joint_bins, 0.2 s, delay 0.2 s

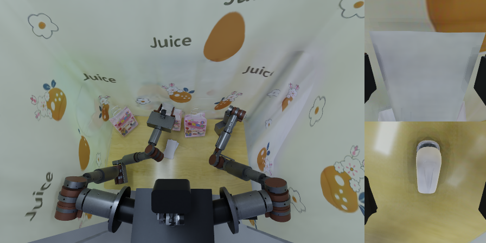R joints -59 111 126 -98 -42 116 -58, 457 -328 78, -12 -7 -99, 47 -88 1, 72. L joints -107 -98 155 -113 56 79 -52, 513 62 332, 95 -28 -15, -28 -96 0, 70. Camera 1 -24 1309, 40 0 -92, 1 -100 1

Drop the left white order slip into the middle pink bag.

128 128 128 128 128 128 128 255 128 128 128 128 128 128 128 223
